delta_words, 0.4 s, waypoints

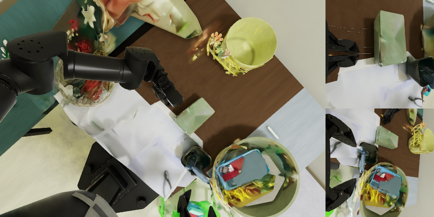R 140 642 -286, 34 82 46, 78 3 -63, 92. L 39 811 79, 27 88 -38, -81 0 -59, 1. Camera 840, 0 100 7, 100 0 0

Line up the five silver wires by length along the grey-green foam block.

L right 46 down 10 away 20 ccw 13 close 1
